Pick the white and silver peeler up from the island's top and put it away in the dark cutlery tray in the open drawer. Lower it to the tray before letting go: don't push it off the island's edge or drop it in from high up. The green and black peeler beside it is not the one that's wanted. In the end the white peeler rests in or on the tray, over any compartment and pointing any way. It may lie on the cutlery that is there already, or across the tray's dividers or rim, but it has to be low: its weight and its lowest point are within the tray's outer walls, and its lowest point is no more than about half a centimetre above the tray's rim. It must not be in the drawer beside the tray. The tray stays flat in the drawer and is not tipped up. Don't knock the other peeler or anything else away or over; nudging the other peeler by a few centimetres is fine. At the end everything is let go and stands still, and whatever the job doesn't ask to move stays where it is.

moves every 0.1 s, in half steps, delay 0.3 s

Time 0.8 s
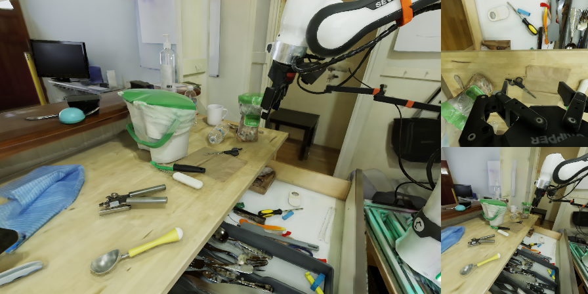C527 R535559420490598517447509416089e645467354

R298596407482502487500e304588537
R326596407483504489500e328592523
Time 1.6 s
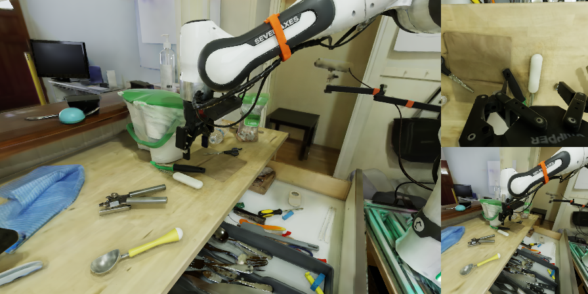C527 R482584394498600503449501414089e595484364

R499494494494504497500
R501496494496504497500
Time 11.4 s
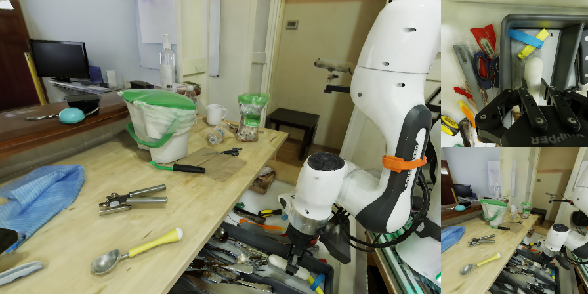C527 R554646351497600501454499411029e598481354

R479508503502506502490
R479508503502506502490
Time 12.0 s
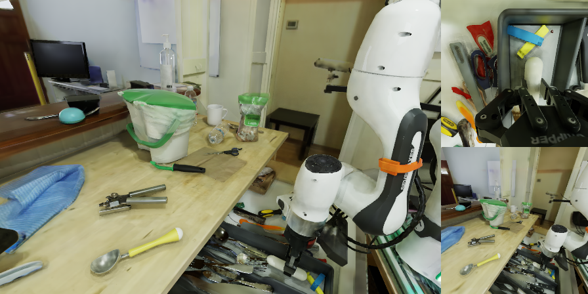C527 R552647351497600501453500412029e596482353

R495498503
R496498501
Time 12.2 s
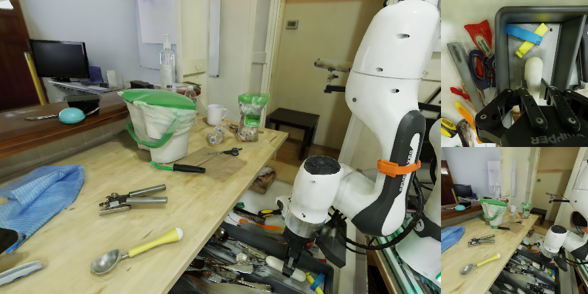C527 R552648351497600502452500412029e595482353

hold
R507498497
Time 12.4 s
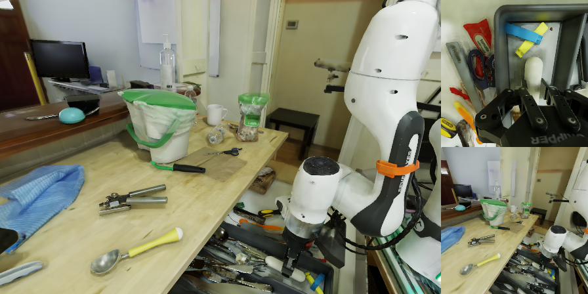C527 R551648351497600502452500412029e595483353

R507500497
R507500497
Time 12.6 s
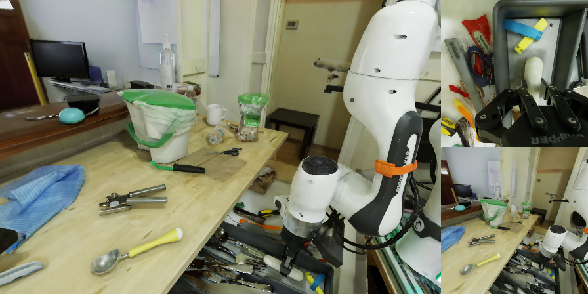C527 R550648351496600502452500412029e595483353

R506500499
R506498499
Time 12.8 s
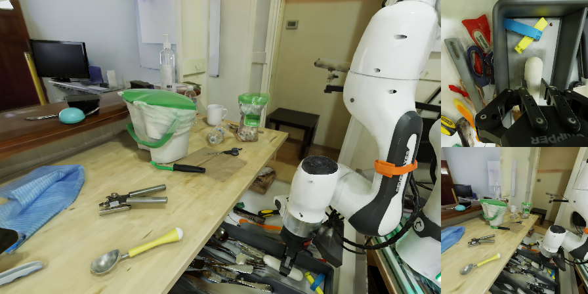C527 R550648351496600502452500412029e595483353

R506498499
R504498499
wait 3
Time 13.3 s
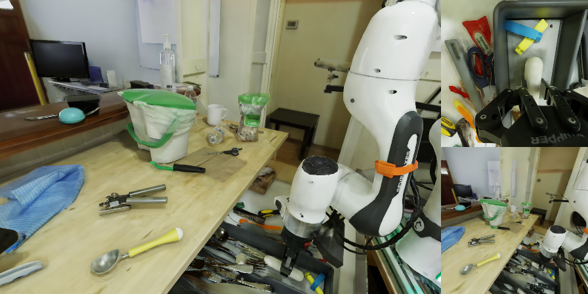C527 R551648351496600502452500412029e595483353

hold
R500496500500500500514
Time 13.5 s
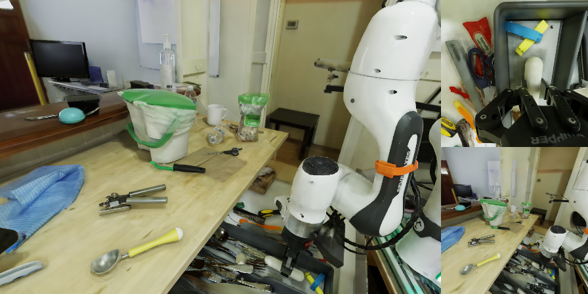C527 R551648351496600502452500412029e595483353

R500496500500500500514
R500496500500500500514
R500494500500500500507
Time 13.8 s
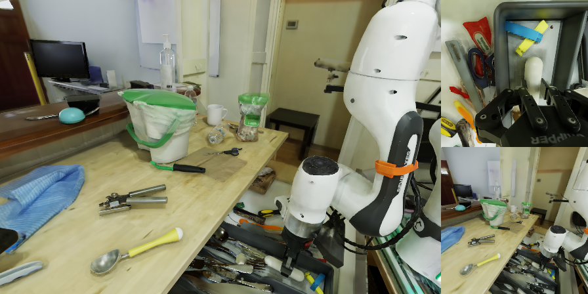C527 R551648351496600502452500412029e595483353

R500472500
R502450500
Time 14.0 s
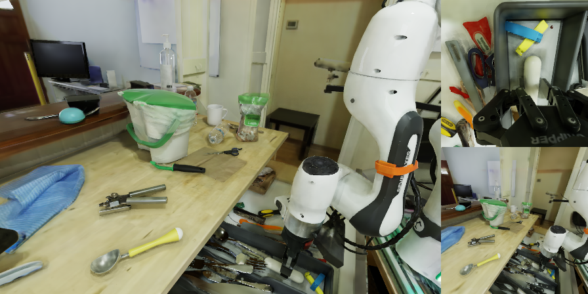C527 R551648351496600502452500412040e595483353

R504410501
R507378507
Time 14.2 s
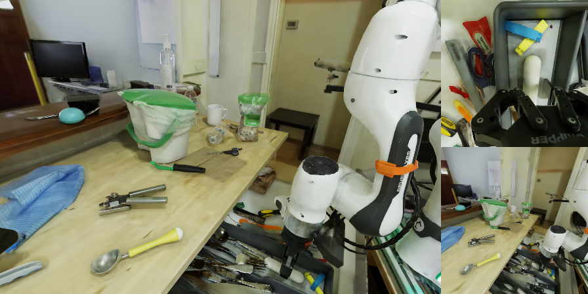C527 R550648351496600502452500412043e595483353

R508354511
R512344514
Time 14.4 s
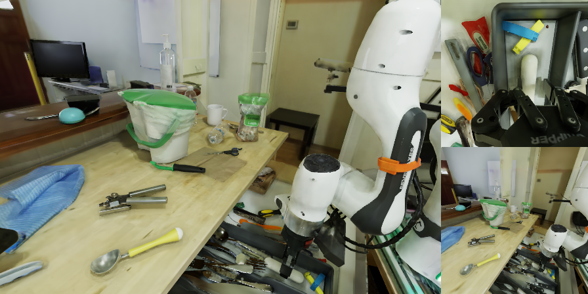C527 R550645350496600501452499412044e598481353

R517364511
R519386507
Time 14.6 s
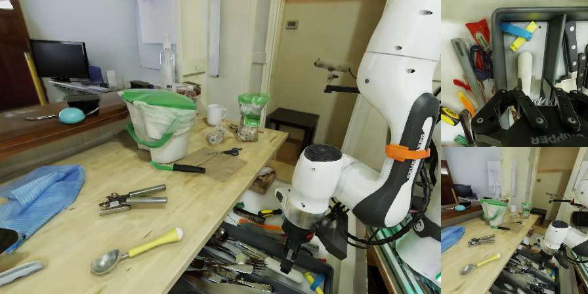C527 R549638349496600501451499413044e606476355

R520430503
R516464503
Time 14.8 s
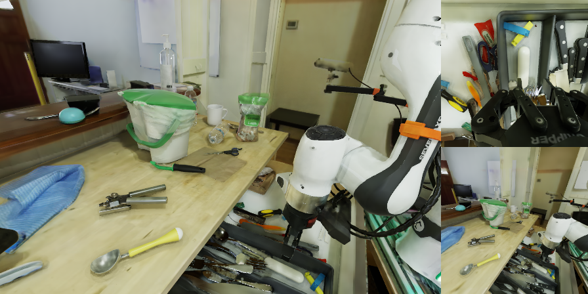C527 R548629350496600501451499413044e615472354

R512488498
R509500495
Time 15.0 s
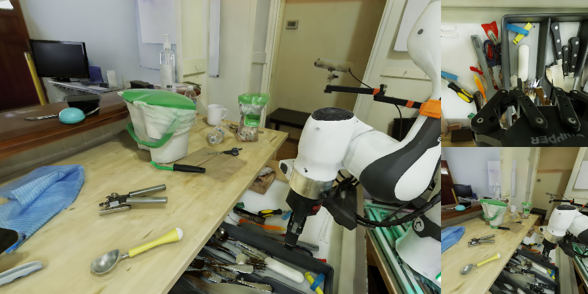C527 R549618351495600502451500413044e628468351

R505502495
R501500494
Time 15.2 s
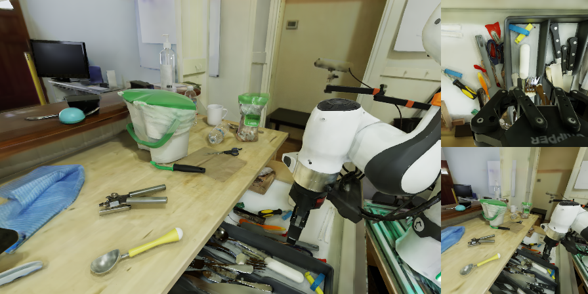C527 R550615352495600503451500413044e633467350

R501500496
hold
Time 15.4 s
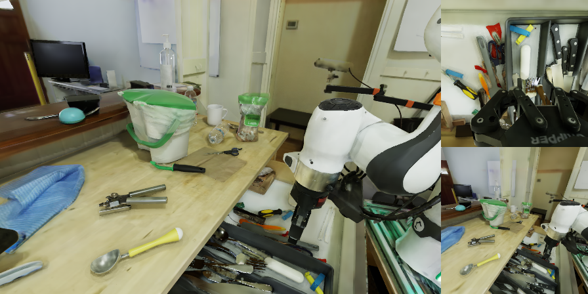C527 R551615352495600503451500413044e634467350

R496498499
R494498501
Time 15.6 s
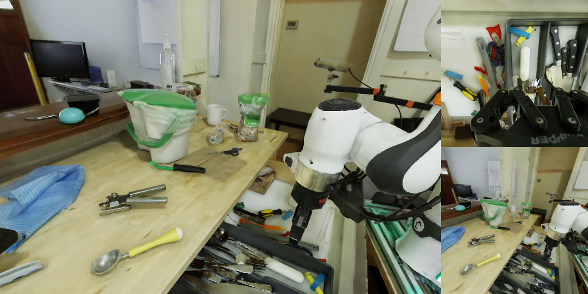C527 R551615351496600502452500412044e634467350

R494498501
R496498501
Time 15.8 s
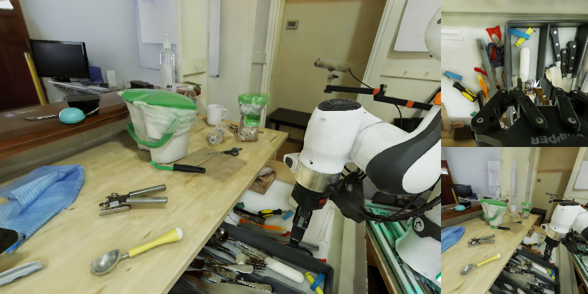C527 R551616351496600502452500412044e634467350

hold
hold
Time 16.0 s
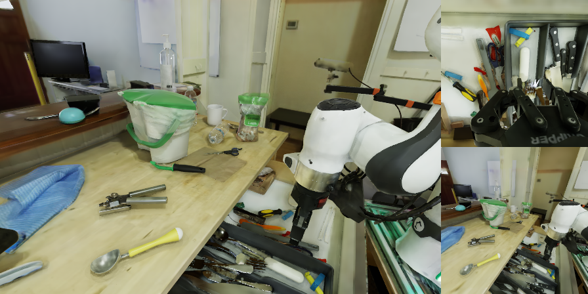C527 R551615351496600502452500412044e634467350

hold
hold
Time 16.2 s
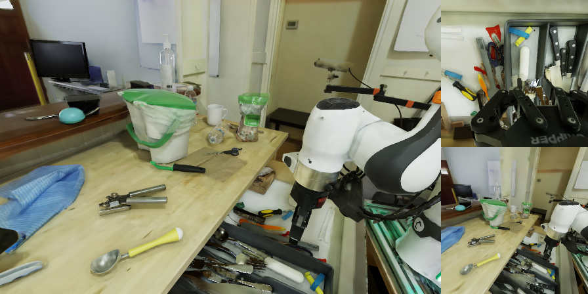C527 R551615351496600502452500412044e634467350

hold
hold
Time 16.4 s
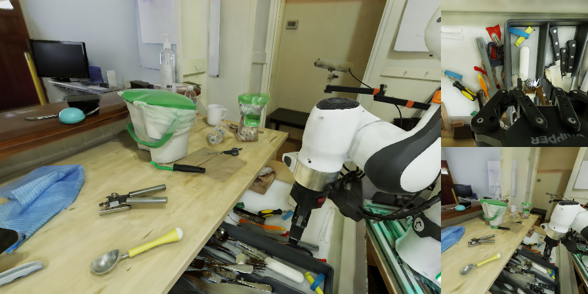C527 R551615351496600502452500412044e634467350

hold
hold
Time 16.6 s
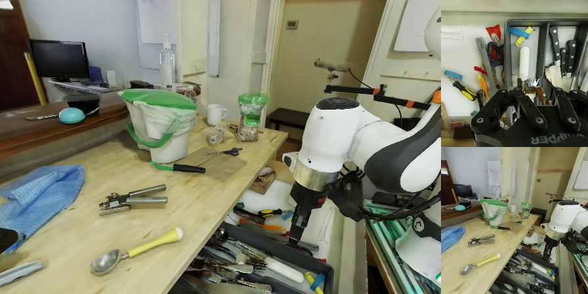C527 R551615351496600502452500412044e634467350

hold
hold
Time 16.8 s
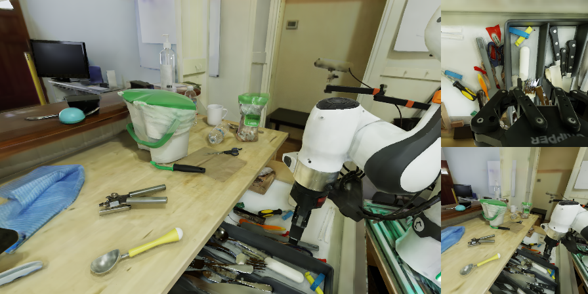C527 R551615351496600502452500412044e634467350

hold
hold
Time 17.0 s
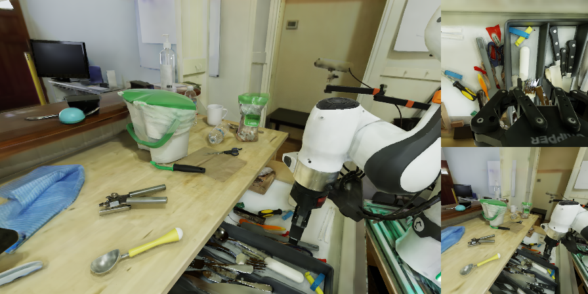C527 R551615351496600502452500412044e634467350

hold
hold
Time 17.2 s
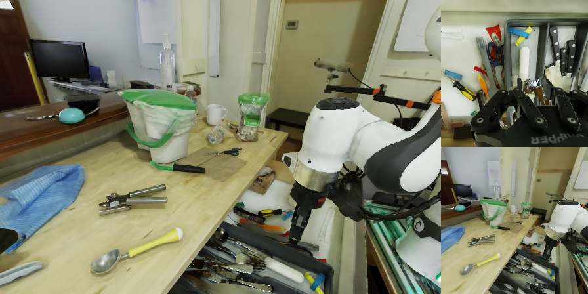C527 R551615351496600502452500412044e634467350

done
